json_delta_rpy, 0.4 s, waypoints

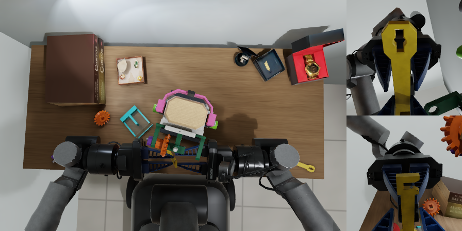R 210 10 164, -1 100 0, 97 0 26, 25. L 208 38 178, 0 -100 0, 96 0 26, 13. Camera 292 5 858, 6 4 -100, 1 -100 -4

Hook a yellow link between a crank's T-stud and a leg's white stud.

{"right": {"position": {"x": 1.1, "y": -36.9, "z": -1.4}, "rotation": {"roll": -0.3, "pitch": -0.1, "yaw": -0.3}, "grip": 0.26}, "left": {"position": {"x": 0.1, "y": 0.1, "z": 0.0}, "rotation": {"roll": 0.1, "pitch": -0.1, "yaw": 0.0}, "grip": 0.00}}
